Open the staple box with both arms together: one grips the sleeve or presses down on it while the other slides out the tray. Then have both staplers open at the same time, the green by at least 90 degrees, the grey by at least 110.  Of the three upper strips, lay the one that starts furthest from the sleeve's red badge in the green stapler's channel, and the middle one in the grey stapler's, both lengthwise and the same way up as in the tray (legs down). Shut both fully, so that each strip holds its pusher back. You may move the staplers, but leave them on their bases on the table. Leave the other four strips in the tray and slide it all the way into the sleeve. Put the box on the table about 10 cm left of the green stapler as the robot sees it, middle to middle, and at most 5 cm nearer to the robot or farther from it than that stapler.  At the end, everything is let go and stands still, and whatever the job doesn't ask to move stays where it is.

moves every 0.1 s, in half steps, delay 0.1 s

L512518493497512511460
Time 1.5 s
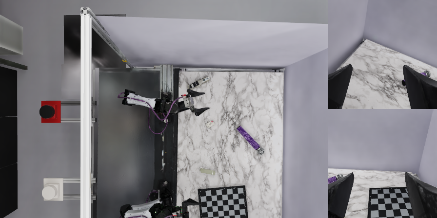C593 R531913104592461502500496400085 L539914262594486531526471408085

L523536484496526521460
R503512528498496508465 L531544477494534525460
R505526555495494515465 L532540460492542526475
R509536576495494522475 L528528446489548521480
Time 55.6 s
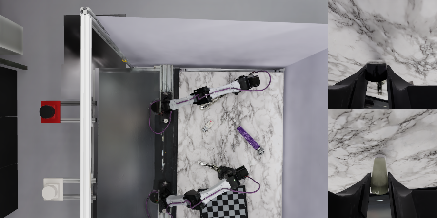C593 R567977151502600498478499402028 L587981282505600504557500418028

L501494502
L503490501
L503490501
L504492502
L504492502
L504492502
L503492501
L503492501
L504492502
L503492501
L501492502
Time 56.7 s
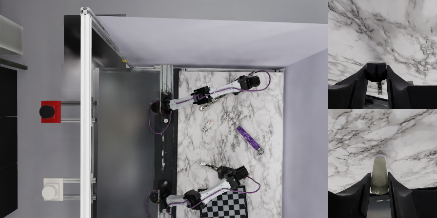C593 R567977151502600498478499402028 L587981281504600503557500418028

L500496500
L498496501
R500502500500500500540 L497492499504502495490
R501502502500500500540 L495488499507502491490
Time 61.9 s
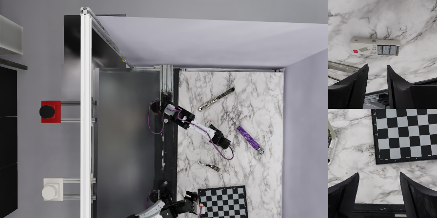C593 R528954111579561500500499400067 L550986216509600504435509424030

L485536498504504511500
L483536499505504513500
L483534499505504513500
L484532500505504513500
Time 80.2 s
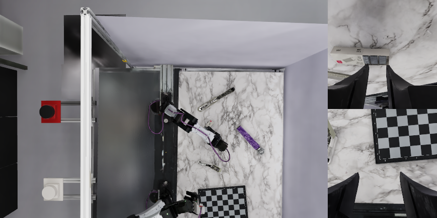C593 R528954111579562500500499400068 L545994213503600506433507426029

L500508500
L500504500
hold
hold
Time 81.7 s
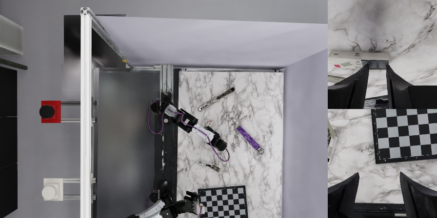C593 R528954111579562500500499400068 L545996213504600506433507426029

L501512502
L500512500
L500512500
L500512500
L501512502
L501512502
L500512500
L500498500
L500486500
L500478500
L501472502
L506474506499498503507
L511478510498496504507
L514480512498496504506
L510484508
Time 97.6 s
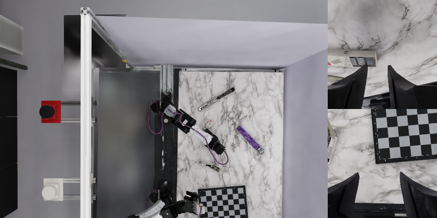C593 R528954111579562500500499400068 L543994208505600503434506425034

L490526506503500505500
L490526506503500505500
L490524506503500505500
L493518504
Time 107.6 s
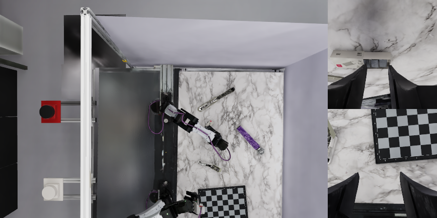C593 R528954111579562500500499400068 L546996214503600505433505426035

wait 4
L498502501
L498506501
L498508501
L498510501
L498512501
L498514501
L497514502
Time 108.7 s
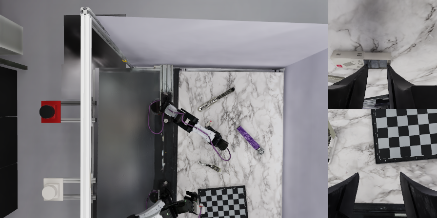C593 R528954111579562500500499400068 L546996213503600504433505426031

L497514502
L497512502
L497512502
L497510502
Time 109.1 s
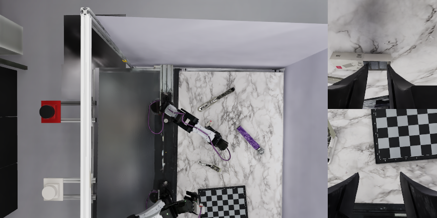C593 R528954111579562500500499400068 L546997213503600504433505426031

L497506502
L497504502
L497504502
L497504502501500502506
L497504502501500502506
L497504502501500502505
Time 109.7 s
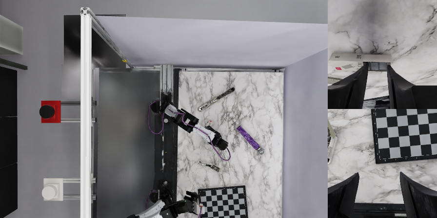C593 R528954111579562500500499400068 L546997214504600505434506426036

L496504500
hold
hold
hold
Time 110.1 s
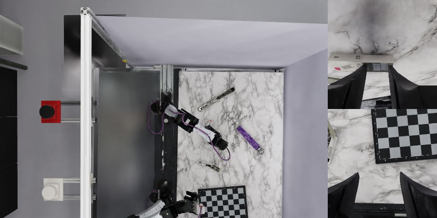C593 R528954111579562500500499400068 L546998214503600505433506426036

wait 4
L500494500
L500488500
L500480500
L502472499
L502472499
L503474498
L508476493
L509476492
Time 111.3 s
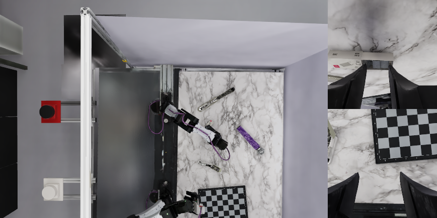C593 R528954111579562500500499400068 L545997215501600507433506426036

L509478492495500496500
L512478493495500496500
L510480494495500496500
L506482494
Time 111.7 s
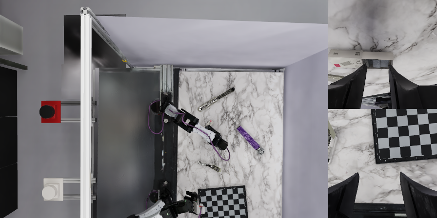C593 R528954111579562500500499400068 L546996214502600506433505426036

L503488498
L502490499
L503492498
L502494499
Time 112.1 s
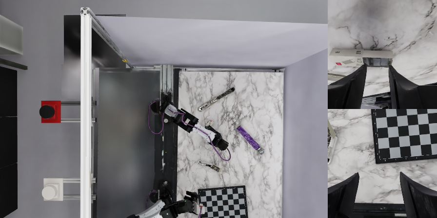C593 R528954111579562500500499400068 L546995214502600505433505426036

hold
hold
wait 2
L500504500500502500492
L499506498498504501492
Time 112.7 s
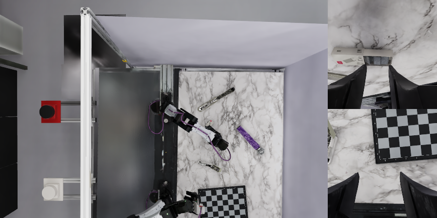C593 R528954111579562500500499400068 L546994214503600505433505426035

L496508498498506501494
L495510496498508501500
L495510496498506501500
L491510496
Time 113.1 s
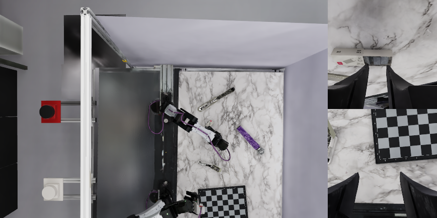C593 R528954111579562500500499400068 L546994213502600504432504427029

L491512496
L491512496
L492514498
L491514496
L491514496
L491514496
L491512496
L492512495
L492512495
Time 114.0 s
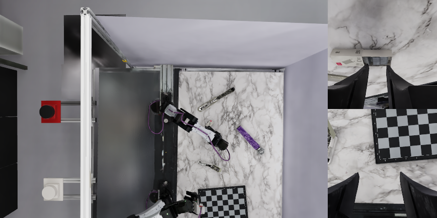C593 R528954111579562500500499400068 L546995214502600504431504427029

L492510495
L495506496
L498504497
L502502499
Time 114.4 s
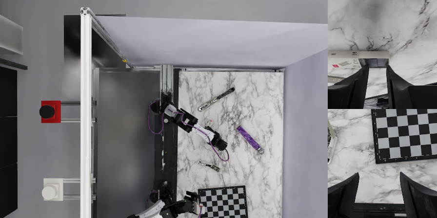C593 R528954111579562500500499400068 L545996213502600504430504428029

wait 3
L499500503
L503500505
L503500505
L503500505
L502500503
L502500503
hold
hold
L501502502
L501504502
L501506502
L501508502
L501510502
L501512502
L501514502
L501514502
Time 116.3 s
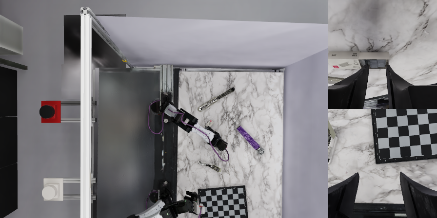C593 R528954111579562500500499400068 L545996213502600503431504428029

L499514503
L498514504
L498514504
L498512504
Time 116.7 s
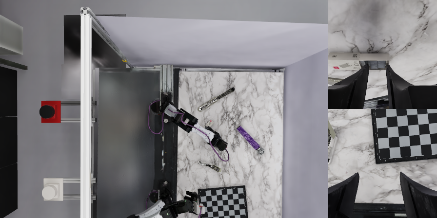C593 R528954111579562500500499400068 L545996213503600503431504428029

L499510503
L499506503
hold
hold
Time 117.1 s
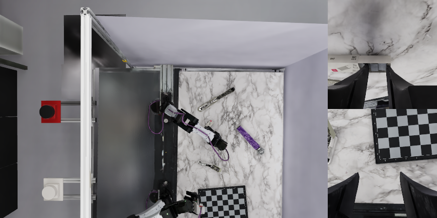C593 R528954111579562500500499400068 L545998213502600503431504428029

hold
L499498498500500500492
L499498498500500500492
L499498498500500500494
hold
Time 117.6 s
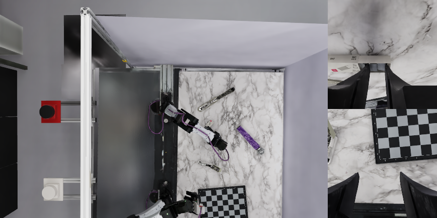C593 R528954111579562500500499400068 L545998213502600503431504428025

hold
L498498497
L499498498500500500507
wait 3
L499492498
L500484500
L502472499
L502460499
L503446498
L505434497
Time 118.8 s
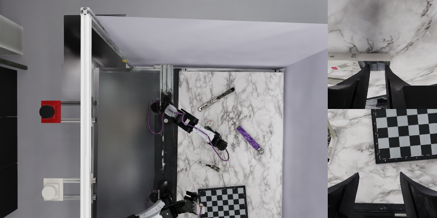C593 R528954111579562500500499400068 L545997213501600504431504428025

L494432471498488497500
L486432445496478498500
L484444442496476498500
L475474431497472499500
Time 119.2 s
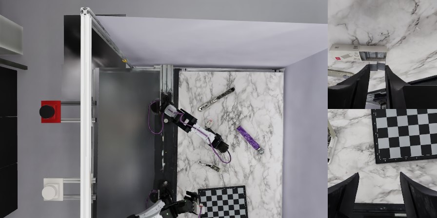C593 R528954111579562500500499400068 L545989209502600503434504425025

L470502434499466503500
L470520434500466504500
L478534443499468505500
L488536456497470502500
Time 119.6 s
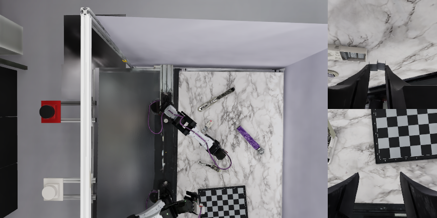C593 R528954111579562500500499400068 L541990200501600503443503418025

L497532464495474499500
L501528467495478496500
L497528472496482498500
L494528478497486499500
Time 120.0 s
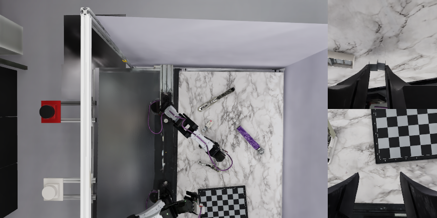C593 R528954111579562500500499400068 L540994196500600503453502412025

L493528481498488501500
L493524485500490500500
L495522487500494500500
L494518490
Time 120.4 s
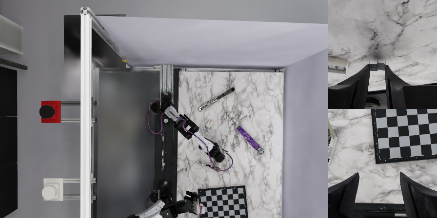C593 R528954111579562500500499400068 L540997194500600502457502410025

L496518493
L496518493
L495516496
L495514496
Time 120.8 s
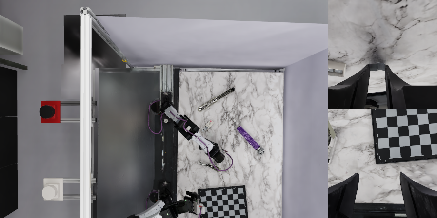C593 R528954111579562500500499400068 L540998193500600502458502409025

L493510497
L495508496
L495508496
L495508496
L495508496
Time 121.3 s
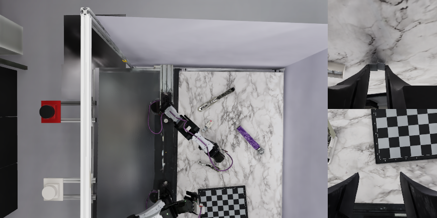C593 R528954111579562500500499400068 L540999193500600502458502409025

L496506498
L497504499
hold
hold
